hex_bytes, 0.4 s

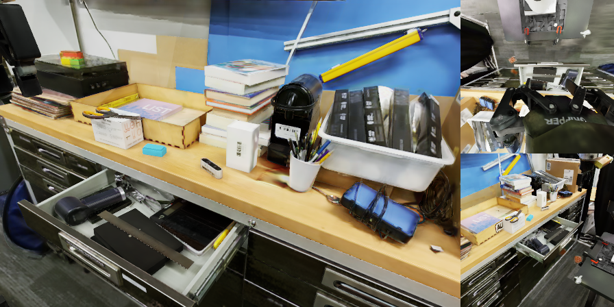R -294 112 364, 11 99 -5, -84 12 52, 88. Camera 730, 2 47 88, 100 -4 0

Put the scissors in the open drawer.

68E92B8647E182A93F7B7
